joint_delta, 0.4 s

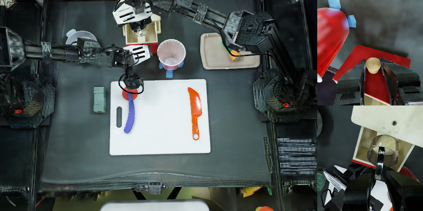R joints -24 39 -46 1 90 44, 209 44 158, 3 10 -99, 39 -92 -8, 12. L joints 13 12 27 39 26 63, 164 35 57, 37 -40 -84, -4 89 -45, 22. Camera -223 -18 982, 20 0 -98, -2 -100 0

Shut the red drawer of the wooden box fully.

R487561505493487501488 L500500500500500499478
